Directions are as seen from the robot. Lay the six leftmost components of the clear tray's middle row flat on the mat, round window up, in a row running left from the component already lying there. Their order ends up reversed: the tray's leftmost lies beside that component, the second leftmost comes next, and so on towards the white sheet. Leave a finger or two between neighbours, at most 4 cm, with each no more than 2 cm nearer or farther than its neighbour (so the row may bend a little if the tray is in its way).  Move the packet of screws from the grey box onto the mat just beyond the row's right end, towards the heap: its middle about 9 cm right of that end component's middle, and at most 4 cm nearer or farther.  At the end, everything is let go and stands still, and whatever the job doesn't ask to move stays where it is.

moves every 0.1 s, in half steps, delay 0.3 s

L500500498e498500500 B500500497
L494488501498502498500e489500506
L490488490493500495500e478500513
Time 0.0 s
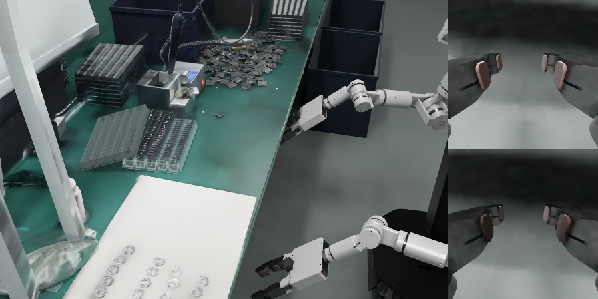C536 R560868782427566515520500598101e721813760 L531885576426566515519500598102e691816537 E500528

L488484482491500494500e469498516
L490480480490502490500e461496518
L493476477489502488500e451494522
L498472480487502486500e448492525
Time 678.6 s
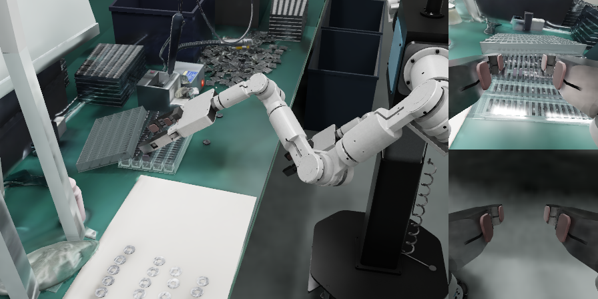C536 R576900771427567515519499598101e710772723 L436776644418556514514496599101e565747563 E500528

hold
hold
L498502500
L496504499
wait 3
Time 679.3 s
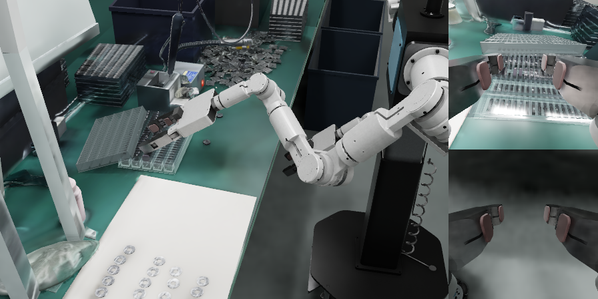C536 R576900771427567515519499598101e710772723 L436776644418556514514496599101e565747563 E500528

L502498500
L504496499
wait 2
L500502500
L498504500
hold
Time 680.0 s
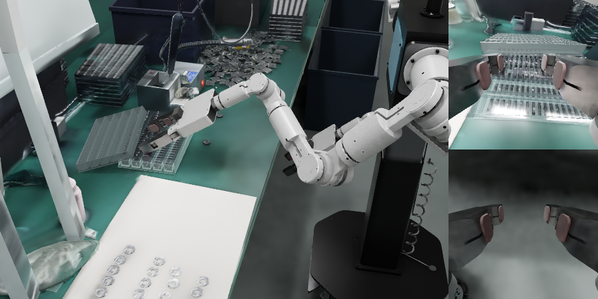C536 R576900771427567515519499598101e710772723 L436776644418556514514496599101e565746563 E500528

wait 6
L500498500
L500496502
L498492502
L496490501
L492486502
L492484502
L494484501
L494484501
L500490500
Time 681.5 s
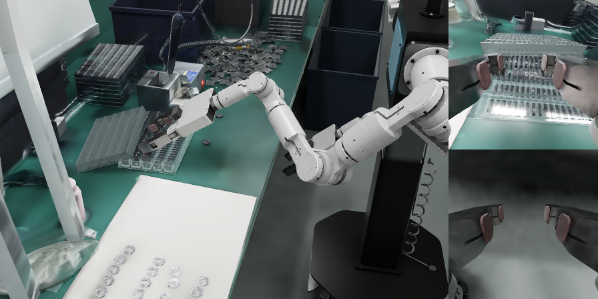C536 R576900771427567515519499598101e710772723 L435775644419556514514496599101e564745563 E500528

L504494501
L506496501
L506498499
L504498501
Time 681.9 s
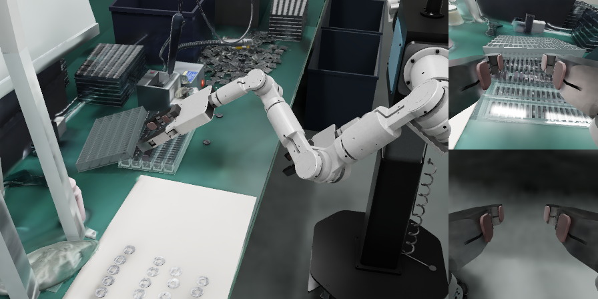C536 R576900771427567515519499598101e710772723 L435773643419557513513496599101e564744564 E500528

L504498501
L506496501e498500490
L506498499
L504498499
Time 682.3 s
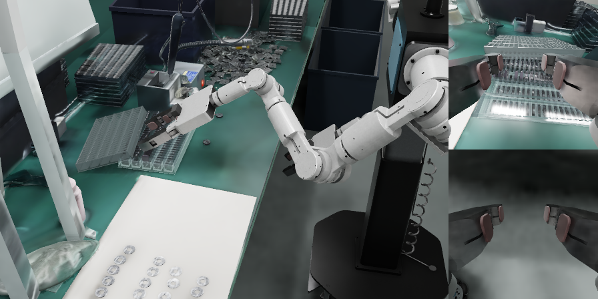C536 R576900771427567515519499598101e710772723 L436773643419557513513495599101e564745563 E500528

L504500499
L504500499
L504500499
L504500501
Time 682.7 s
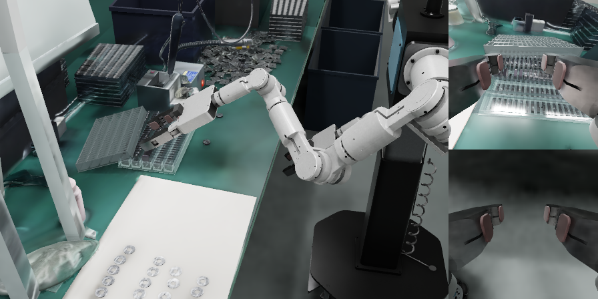C536 R576900771427567515519499598101e710772723 L437773644419557514514496599101e564745563 E500528

hold
hold
hold
hold
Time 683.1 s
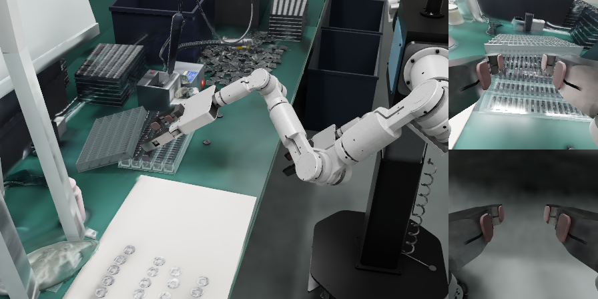C536 R576900771427567515519499598101e710772723 L438773643419557513514496599101e564745563 E500528

L500500498
L498504498
L498506500
L500506498
L500504500
L500506500
L500504500
L502504500
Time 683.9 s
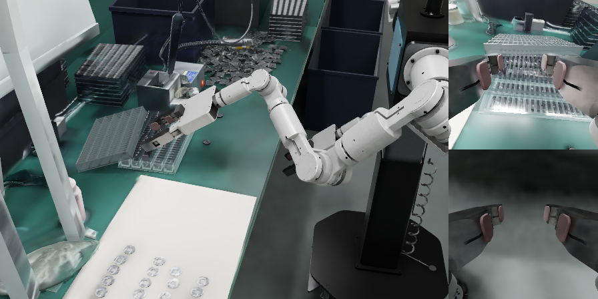C536 R576900771427567515519499598101e710772723 L438773643419556514514496599101e564746562 E500528

L500504500
L500506500
hold
L500504500
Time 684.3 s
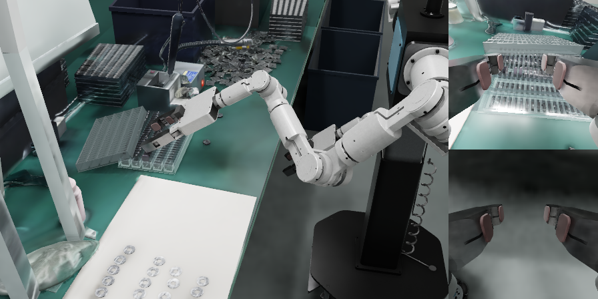C536 R576900771427567515519499598101e710772723 L438774644419556514514496599101e564746562 E500528

L500504500
hold
hold
hold
